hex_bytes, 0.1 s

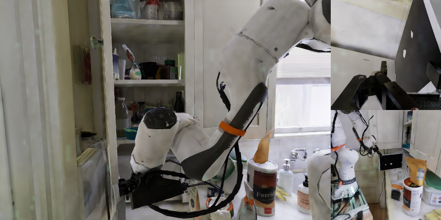R -98 327 541, -25 82 52, -90 0 -43, 62. Camera 576, 0 8 100, 100 1 0

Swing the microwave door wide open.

7D57D27E38067FE7DF566
